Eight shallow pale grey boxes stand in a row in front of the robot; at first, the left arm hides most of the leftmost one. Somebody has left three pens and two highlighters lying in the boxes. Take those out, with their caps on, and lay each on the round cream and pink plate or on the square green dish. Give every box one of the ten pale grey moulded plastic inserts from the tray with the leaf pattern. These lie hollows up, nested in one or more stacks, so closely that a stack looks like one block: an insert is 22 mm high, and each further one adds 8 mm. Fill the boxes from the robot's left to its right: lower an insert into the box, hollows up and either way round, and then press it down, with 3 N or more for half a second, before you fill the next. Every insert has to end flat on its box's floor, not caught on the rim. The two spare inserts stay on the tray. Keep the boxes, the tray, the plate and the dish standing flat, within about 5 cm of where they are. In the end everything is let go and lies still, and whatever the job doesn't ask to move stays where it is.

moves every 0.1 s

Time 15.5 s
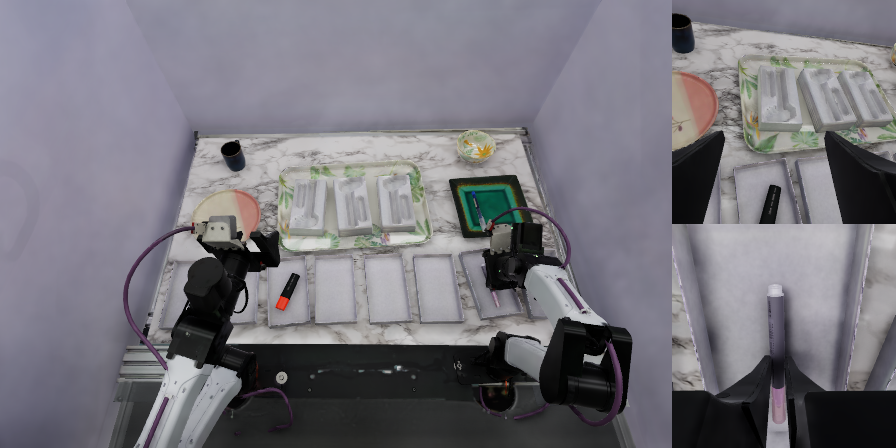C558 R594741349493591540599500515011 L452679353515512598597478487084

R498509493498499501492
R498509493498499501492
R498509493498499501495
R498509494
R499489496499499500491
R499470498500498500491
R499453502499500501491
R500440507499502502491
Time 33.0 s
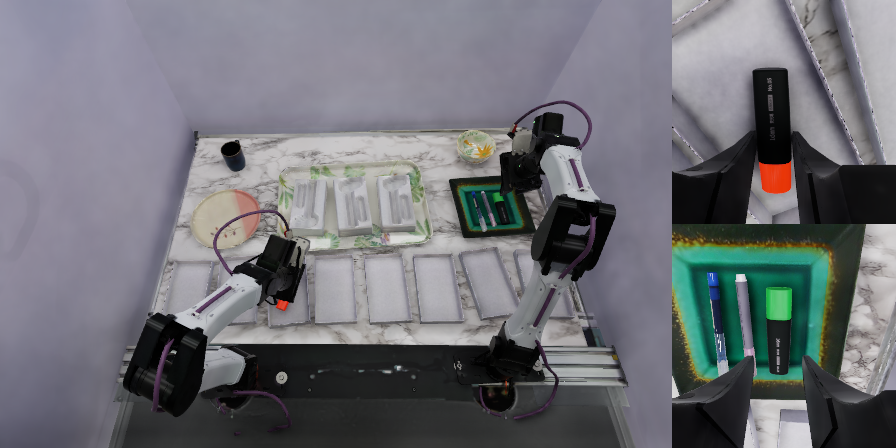C558 R613722410496592539600501507039 L461742342516591539593499464030

hold
hold
L500500500500500500492
L500500500500500500492
L500500500500500500484
L500500500500500500484
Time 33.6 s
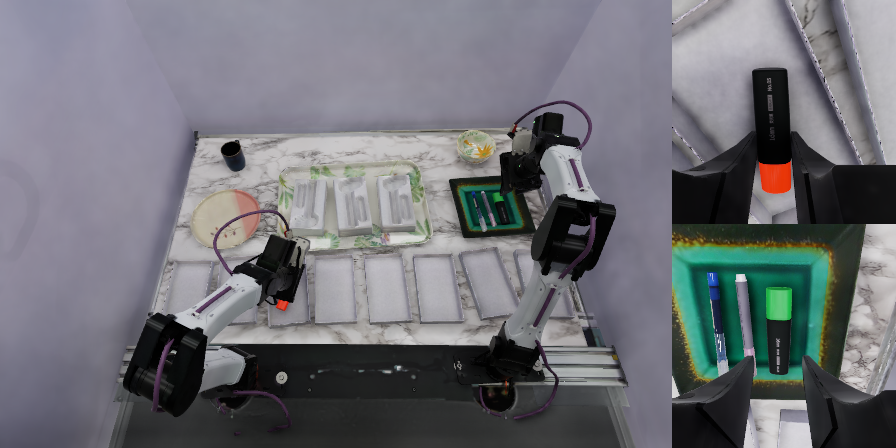C558 R613722410496592539600501507039 L461742342516591539593499463027

L500500500500500500484
L500500500500500500492
L500500500500500500492
L500492500500500500492
L500483500
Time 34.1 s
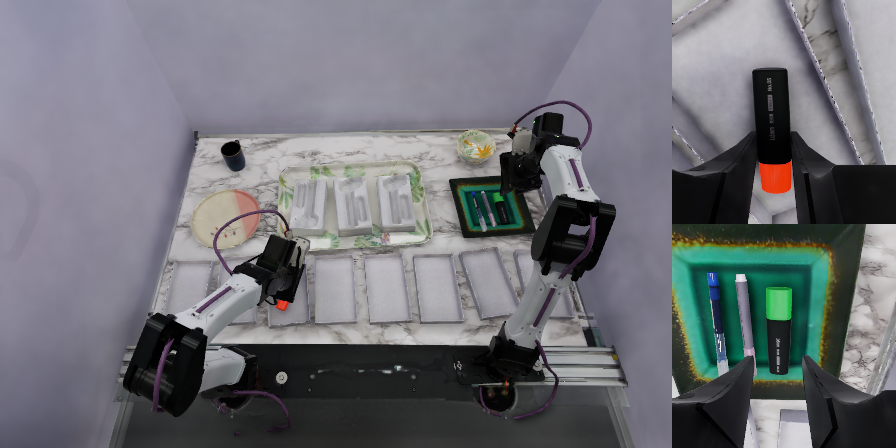C558 R613722410496592539600501507039 L461742342516591539593499463027

L497464504
L494448509500498500490
L478455527499495500490
L461472539497492501490
L446494548494490503490
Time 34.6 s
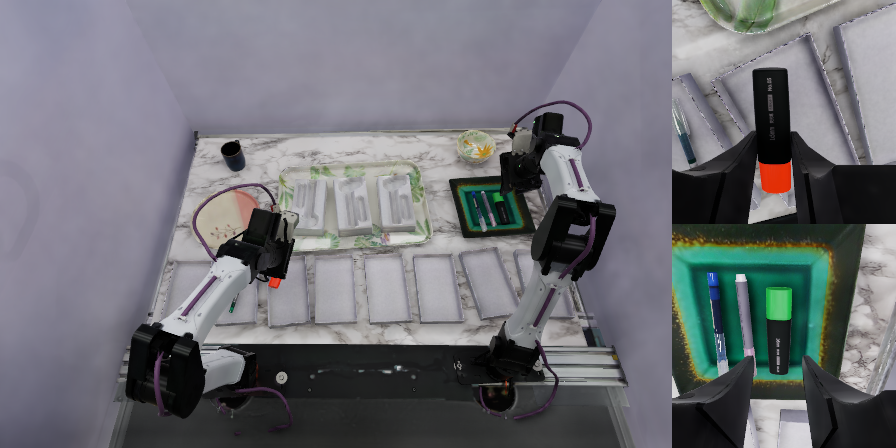C558 R613722410496592539600501507039 L454726354514589544596499471027

L445505552493492503490
L450504557495494501490
L451499562498494500490
L451497565499493500490
L451498564499493500490
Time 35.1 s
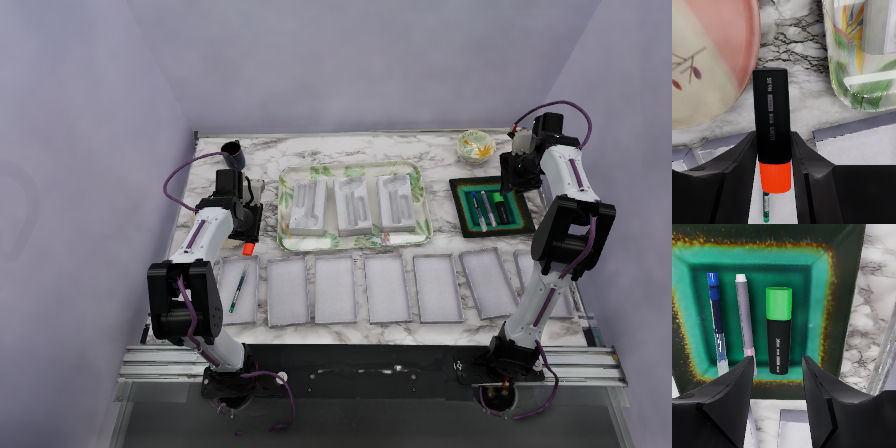C558 R613722410496592539600501507039 L435727375506591541599500485027

L451500561498492500490
L451503558497492499490
L460512545497493499490
L468522533496494499490
L484531513496497499490
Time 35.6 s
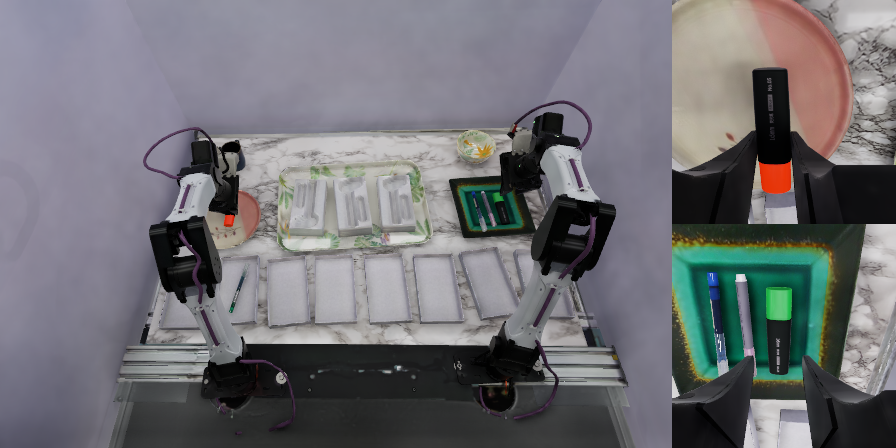C558 R613722410496592539600501507039 L416731400500591541600501497027

L492533504496499499490
L498528501
L498525501
L498522498499500499514
L499518497499500499514
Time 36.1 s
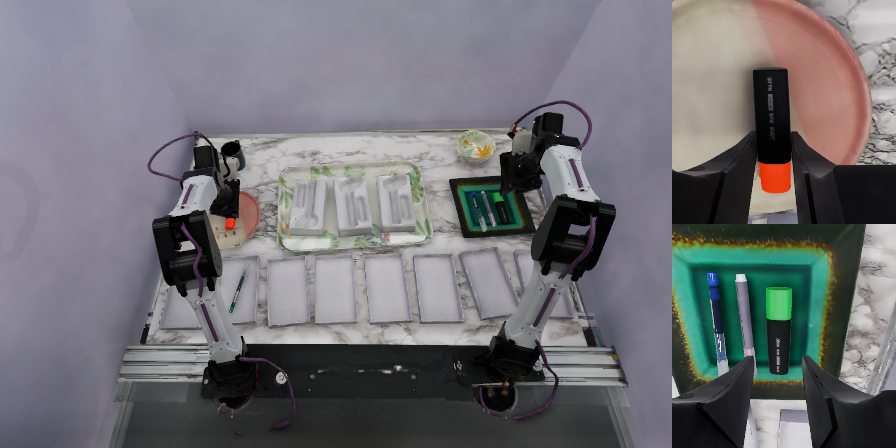C558 R613722410496592539600501507039 L415737401500592540600500498028

L499514497498500499512
L499511497
L499511496
L499511496
L500510496
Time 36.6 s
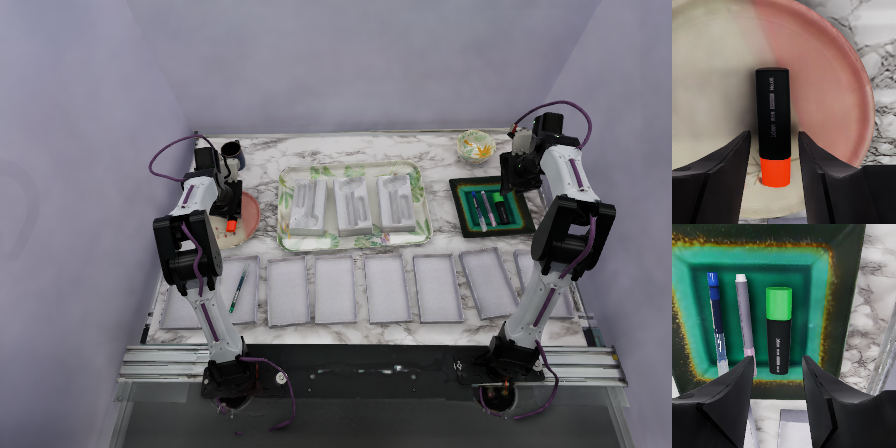C558 R613722410496592539600501507039 L415738401500592540600500498040

L500509496
L501505497
L501502499
L500502499
L500502499
L500502499
L500502499
L500502499
L496481500502499500500
L493460502504498500500
L498456482501499500500
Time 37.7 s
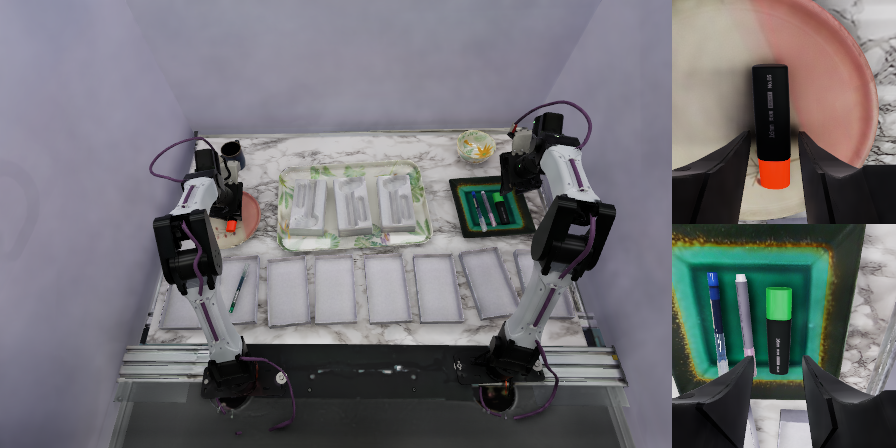C558 R613722410496592539600501507039 L415739400502593538600499498040

L503452463500501500500
L511461443502504500500
L517474429503505501500
L519488421503506501500
L518495425504507501500
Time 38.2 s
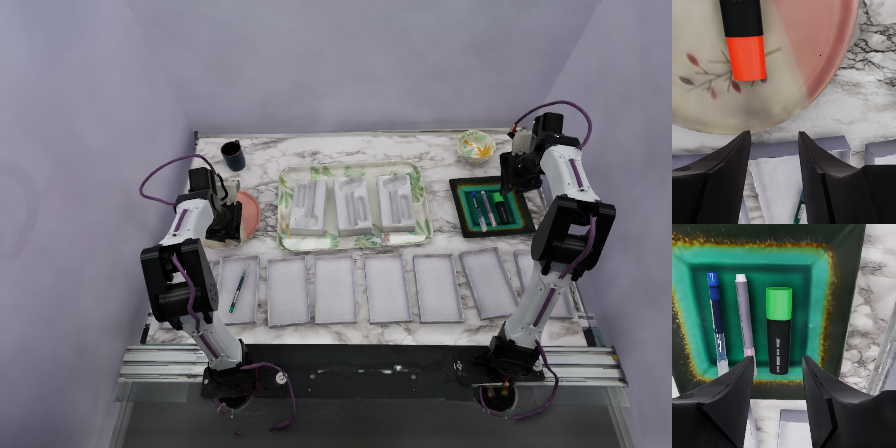C558 R613722410496592539600501507039 L420733374504594534600498494040

L517495428505507501500
L516493430506507501500
L513491439506506501500
L510492447506505501500
L507494462503504501500
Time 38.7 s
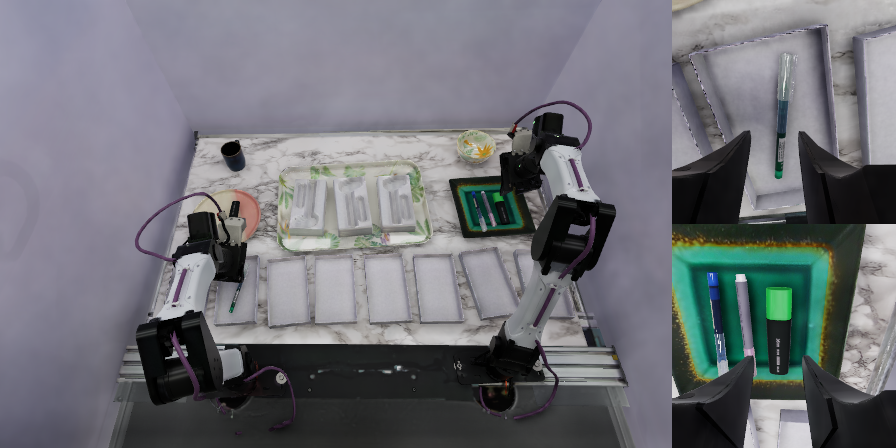C558 R613722410496592539600501507039 L426733348506592539599500486040

L506498470
L504498481
L503499488
L502498492
L501497495
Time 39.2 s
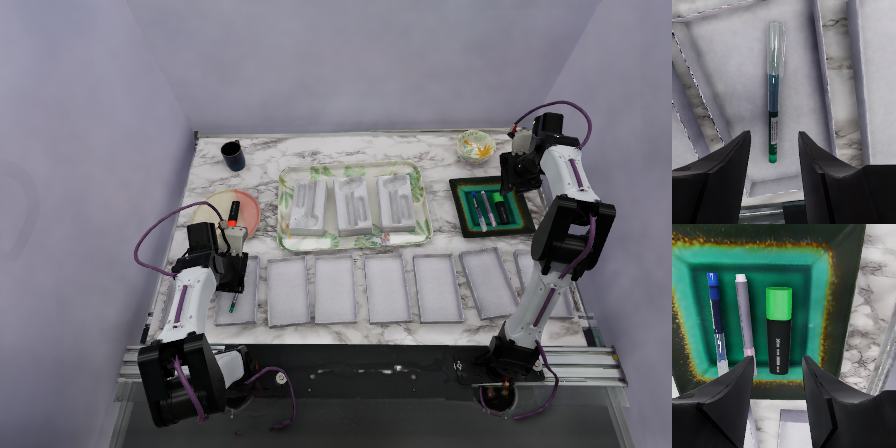C558 R613722410496592539600501507039 L427733343506592539599500484040

L501497495
L501497495
L501497496
L501498497
hold
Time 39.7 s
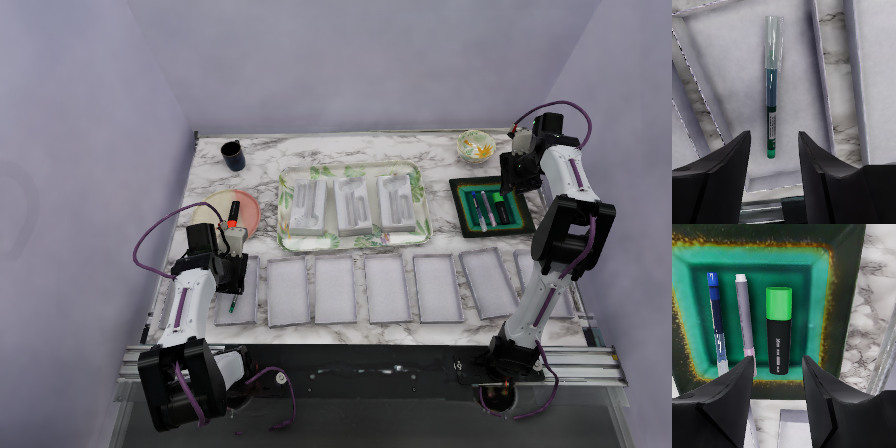C558 R613722410496592539600501507039 L427732342506592538599500484040

hold
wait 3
L497508508502501500500
L494516515504502500500
L493524516505502500500
L493526516505503501500
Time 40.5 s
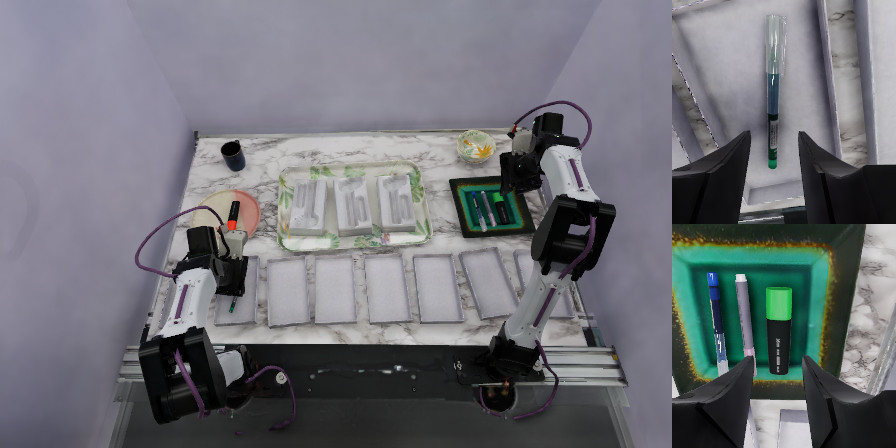C558 R613722410496592539600501507039 L426738342508592537599498484040

L495520513505503501500
L496514512505502501500
L498509508503501501492
L499507504502501501492
L501505502501501501484
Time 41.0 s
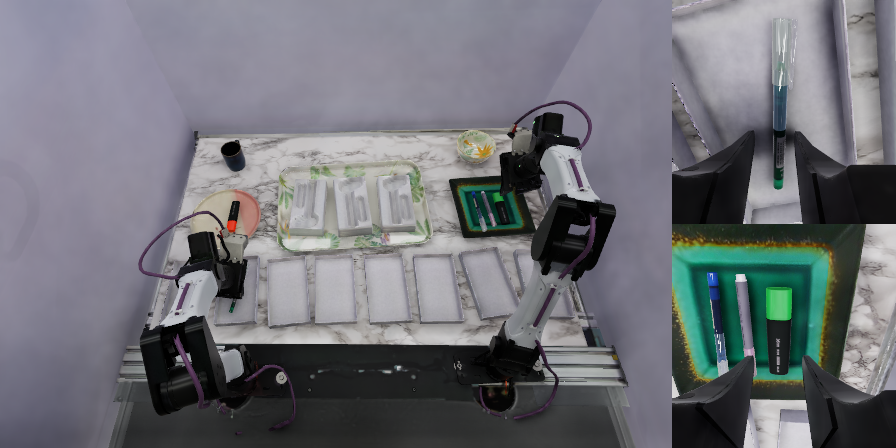C558 R613722410496592539600501507039 L425742343507592539599499484032

L502506499500501500486
L502506499500501500484
L501506499499501500486
L501506498499501500488
L501506498498501501490
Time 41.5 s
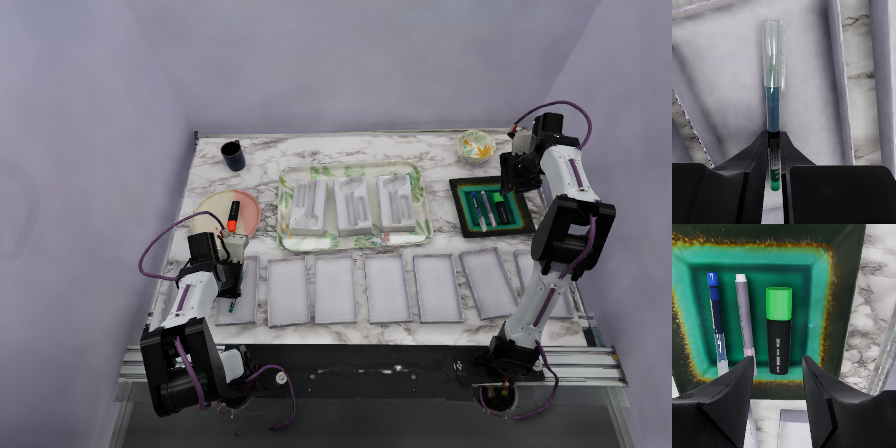C558 R613722410496592539600501507039 L425742343508591540599498483010

L500506498498501501493
L500506498498501501493
L500506498498501501495
L500506498498501501495
L499488501500501501492
L498471504501501502492
L497452507
L495435514503500502492
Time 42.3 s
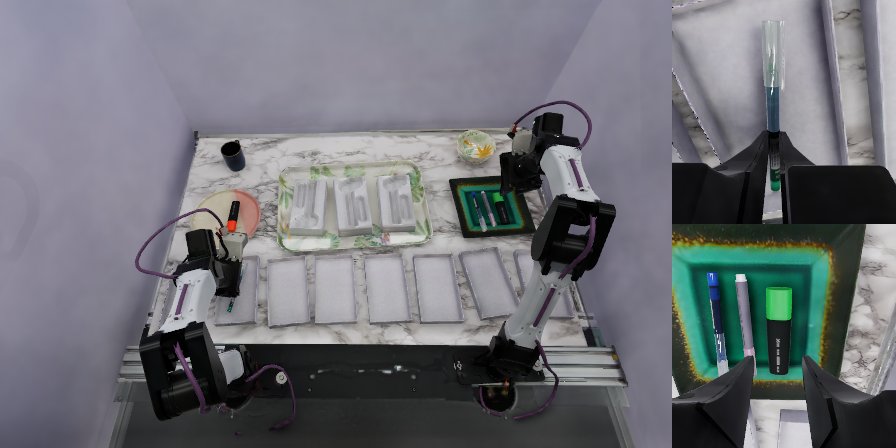C558 R613722410496592539600501507039 L425736343509592539598498483009

L484447538503497503492
L475470555499494502492
L471494566496493501492
L470504573495493500492
L468500577499492501492
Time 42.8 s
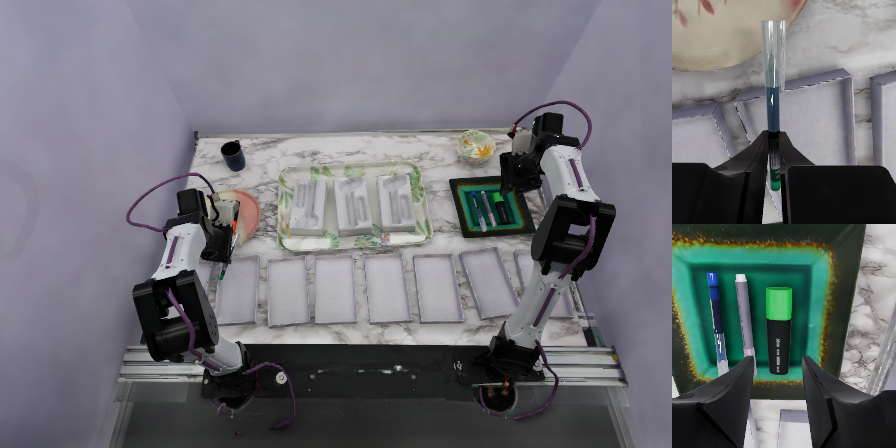C558 R613722410496592539600501507039 L419731364509594534599496485009

L464484586505491503492
L462481589506490503492
L463487583504490503492
L470501565501491502492
L476512549499492501492
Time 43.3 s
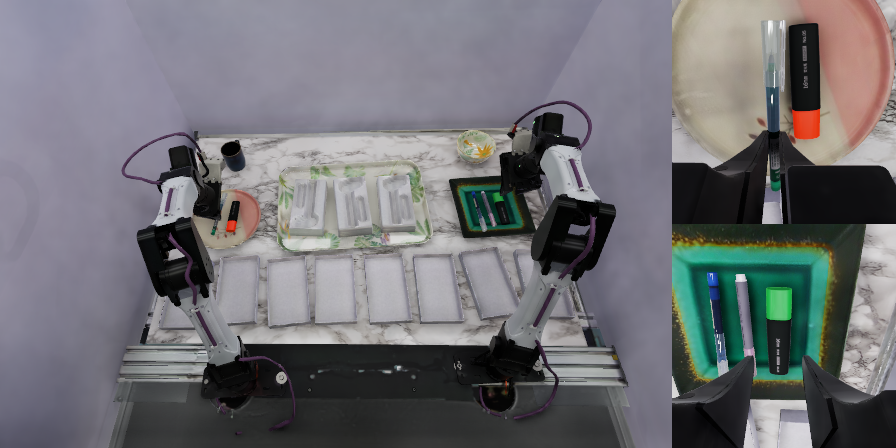C558 R613722410496592539600501507039 L407731396505592539600498492009

L485519526499493501492
L490521514500494501492
L492517507501495502492
L492514507503496503492
L492510507503496503514
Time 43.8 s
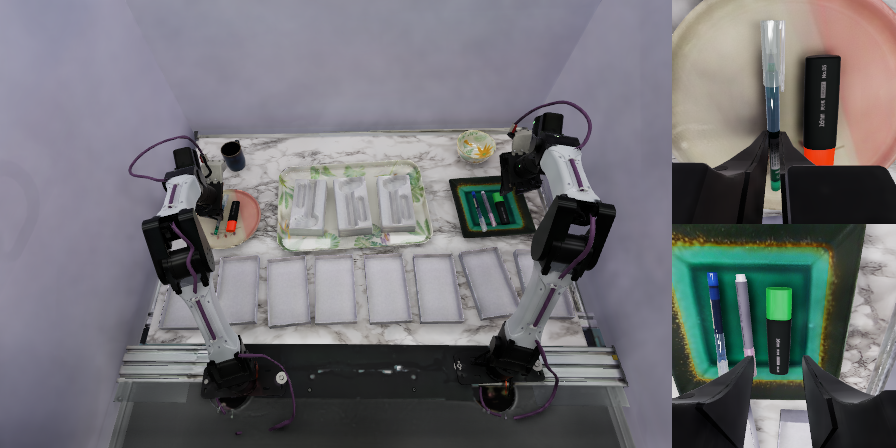C558 R613722410496592539600501507039 L405739399505593537600497494009

L493507506502496503514
L493502507502496503513
L493501507502497502500
L494501506502497502500
L494501505501497502500
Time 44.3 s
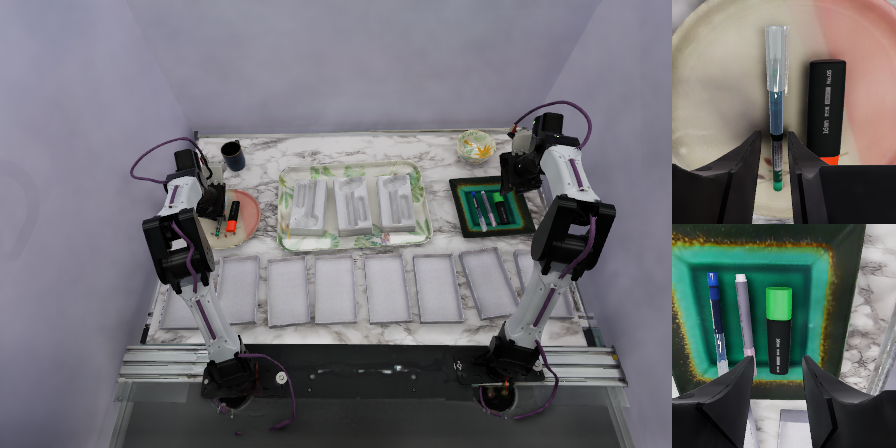C558 R613722410496592539600501507039 L405740400504592538600498495022

L494500504501497502500
L495500503
L496500503
L497500502
L498500502
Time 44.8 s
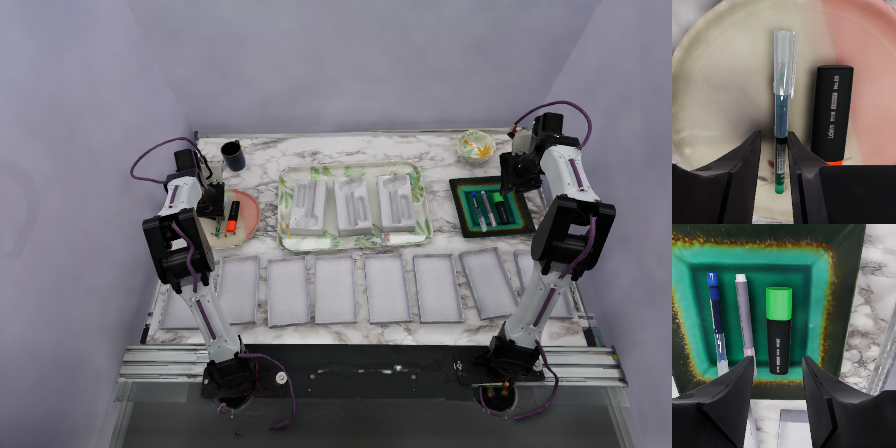C558 R613722410496592539600501507039 L404740401502592539600499497022

L498500502
hold
hold
hold
hold
L496480501501498502500
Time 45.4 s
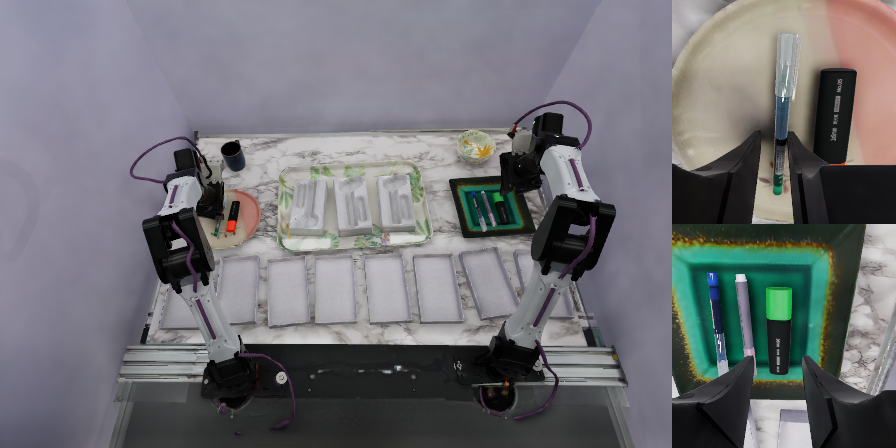C558 R613722410496592539600501507039 L403740401502592539600499498022

L492460501503495503500
L504443502503497503500
L519431501503499502500
L547442499503501502508
L571455497503502501508
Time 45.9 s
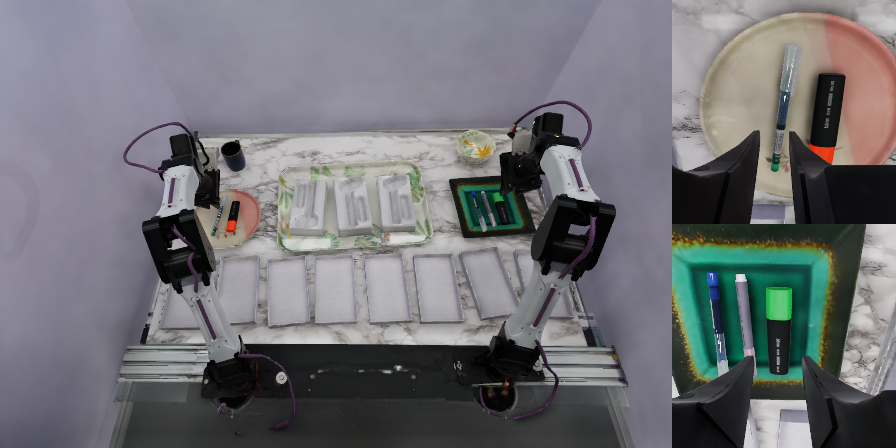C558 R613722410496592539600501507039 L405728404496591541600504501027

L589464497504503502513
L593471497504502501507
L586480497502500501512
L579485499501498501507
L575486500502498502510
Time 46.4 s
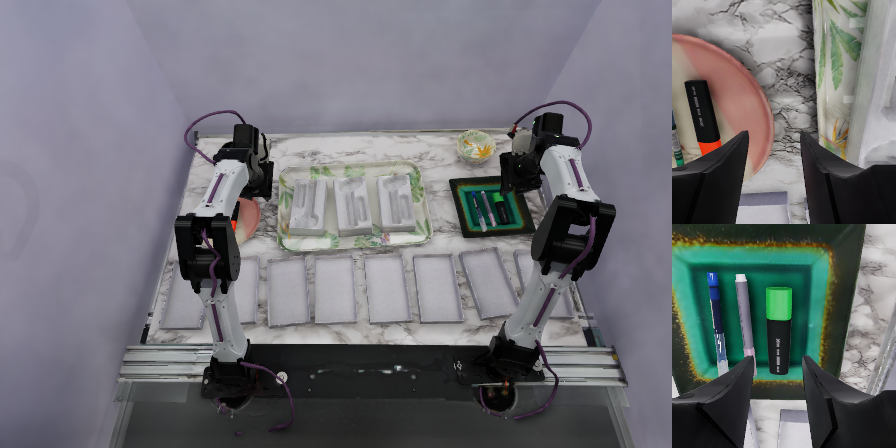C558 R613722410496592539600501507039 L440723407498590543600506494043

L576487503503498502506
L576496504503498502505
L575505503502498503500
L564510501502497503500
L554509501502497503500
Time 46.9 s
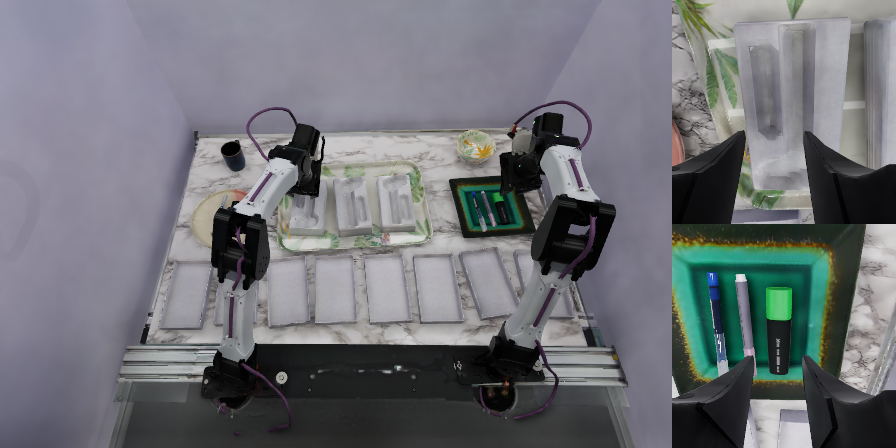C558 R613722410496592539600501507039 L470726409496589545599509491049

L536503500502497502500
L523496501503497501500
L510491500503497501500
L504489498502498501500
L503489498
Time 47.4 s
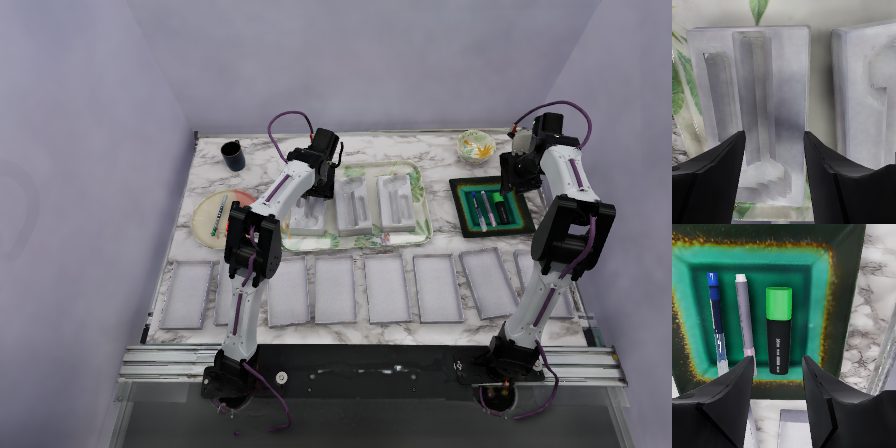C558 R613722410496592539600501507039 L477729411493588546599510494049

L504490497
L504491496
L504491496
L504491497
L504492498
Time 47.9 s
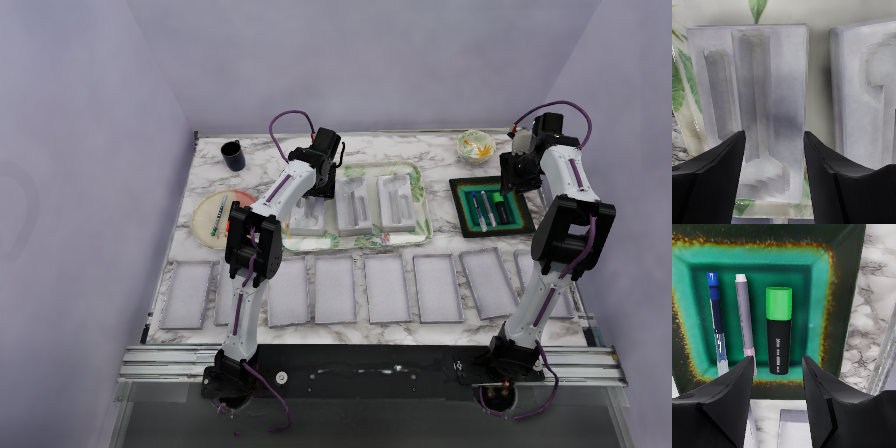C558 R613722410496592539600501507039 L477728410493588546599511494049

L502493499
L500495499
L499495500
L499495500
L499495500
L499495501
L499496501
L499496500
L499496500
L500496500
L500497500
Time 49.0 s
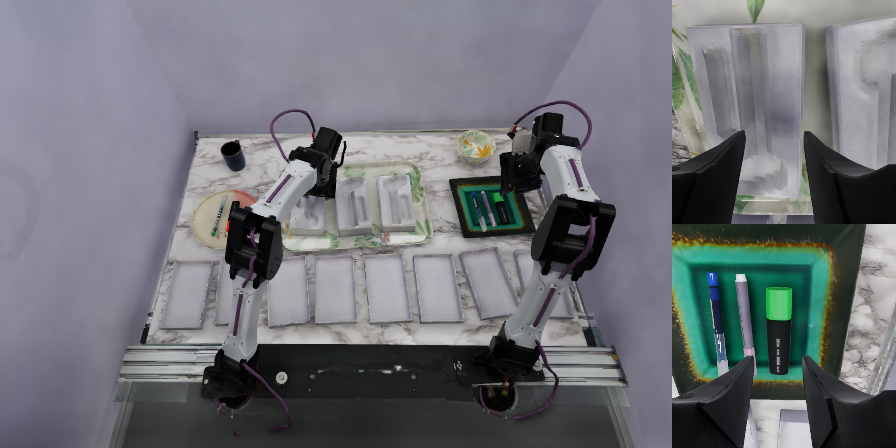C558 R613722410496592539600501507039 L478726410493588547599511494049

L499499500
hold
L500502500
L499503500
L500503500
L499503500
L500516498499499501500
L500529497498498501500
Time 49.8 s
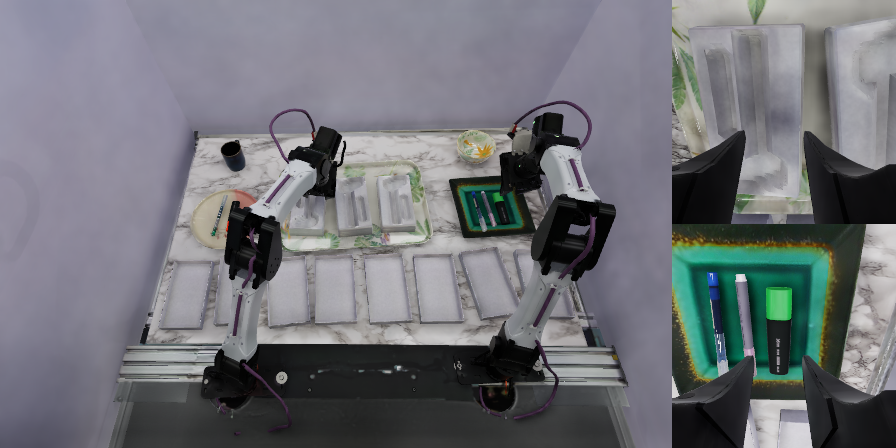C558 R613722410496592539600501507039 L478727410493588547599511494049

L501531496498498501500
L503525498
L505518502502499499500
L506516504503499499500
L505514503
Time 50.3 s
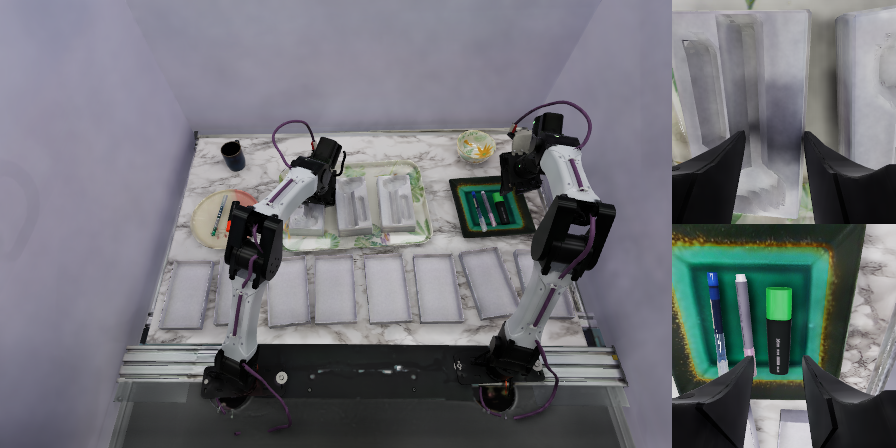C558 R613722410496592539600501507039 L477735408492589546599511496049

L505507503
L505505503
L504505500
L503506499500500500495
L503506499500500500495
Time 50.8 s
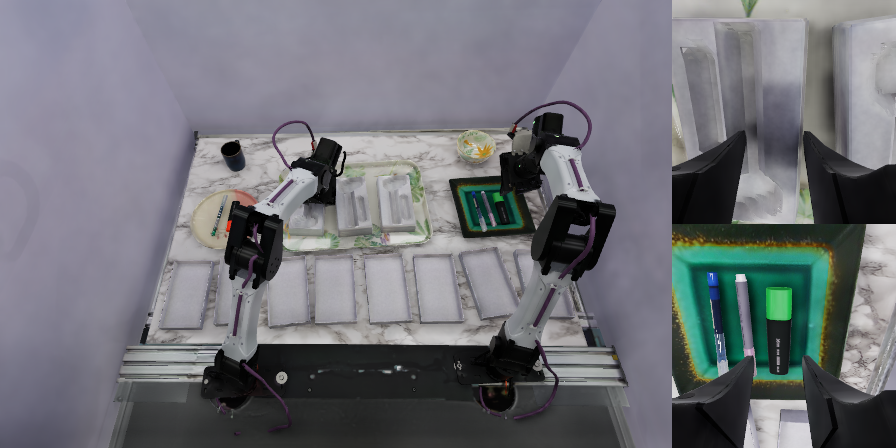C558 R613722410496592539600501507039 L478735409492588548599511497048

L503506498500500500493
L503504499
L501503499500500500494
L500502500
L500502500500500500484
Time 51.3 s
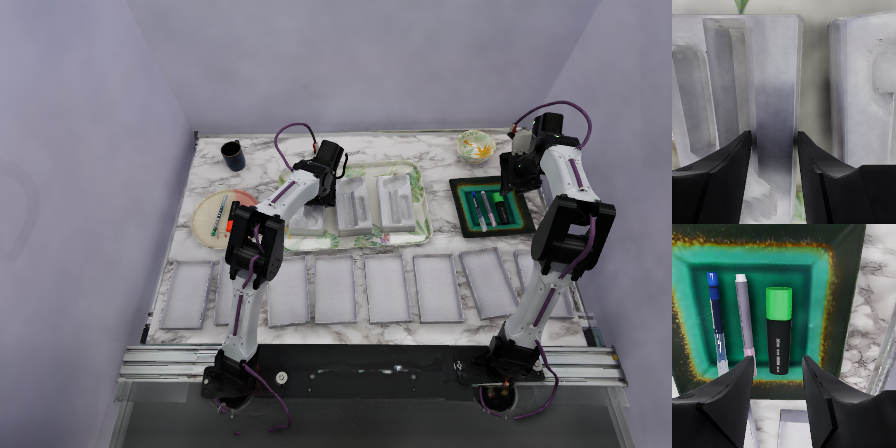C558 R613722410496592539600501507039 L479736409492588548599511497037

L499501500499500500484
L499501500499500501484
L499501500499500501484
L499501500499500501492
L500501500499500500492
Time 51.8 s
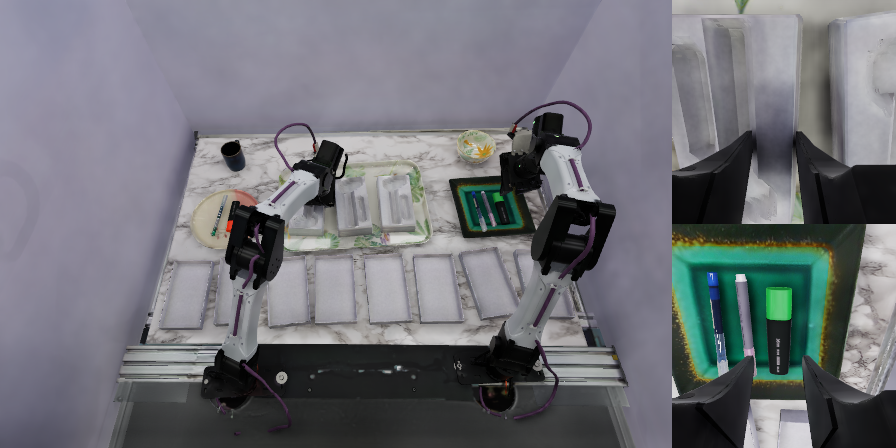C558 R613722410496592539600501507039 L479736409492587548599511497035

L500485501502500500492
L501470503504500499490
L500463502504500499490
L501459502504500498490
L500455501504500498490
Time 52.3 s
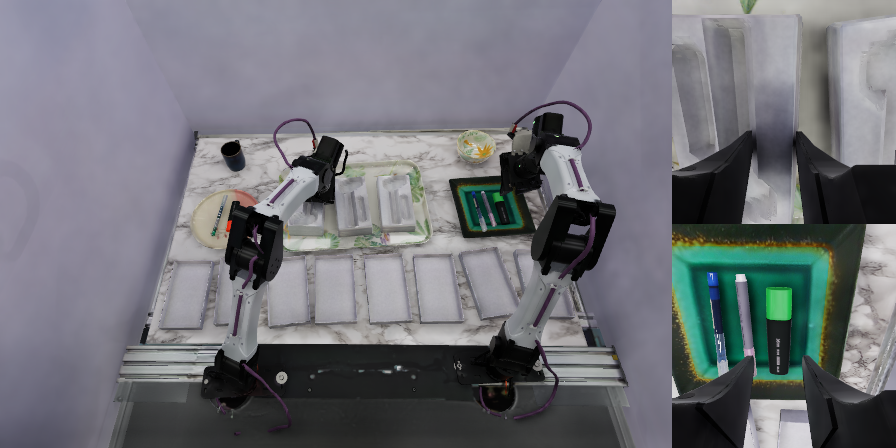C558 R613722410496592539600501507039 L479732409492587548599511497035

L499453499503500499490
L490456489500502499490
L481461479496504499490
L469461468496504498490
L462460462497504497490
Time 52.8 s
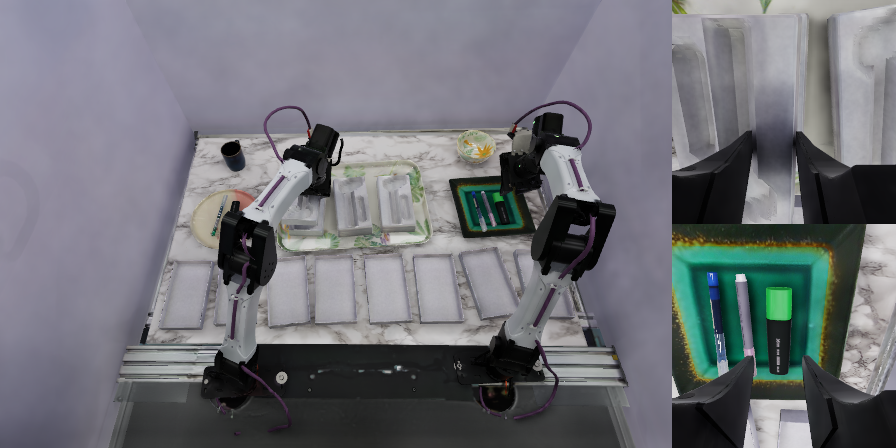C558 R613722410496592539600501507039 L475719405493588548599510496035

L450472455500504497490
L446481453502504497490
L446489450503504496490
L448489455504505496490
L452491458505506494490
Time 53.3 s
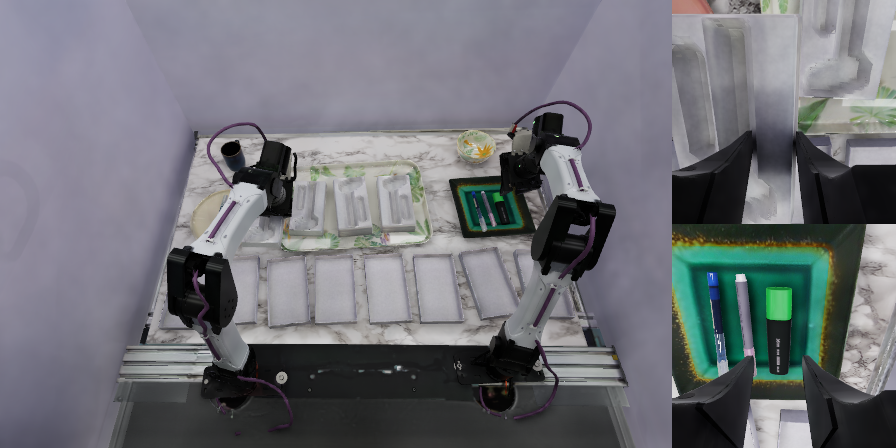C558 R613722410496592539600501507039 L452712384493588547600509498035

L454493458504507492490
L457495457505509488490
L458497457507511485490
L456499456510511482490
L454500456513512480490
